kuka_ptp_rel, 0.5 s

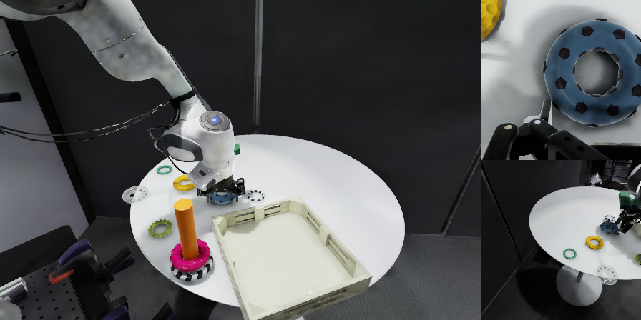R joints 10 37 -5 -120 65 161 78, 594 34 10, 23 25 -94, 74 -67 1, 88. Camera 185 -484 536, 60 63 -49, 72 -69 0

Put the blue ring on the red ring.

PTP_REL {A1 -0.14, A2 -0.28, A3 0.20, A4 -0.54, A5 0.46, A6 0.22, A7 -0.52}
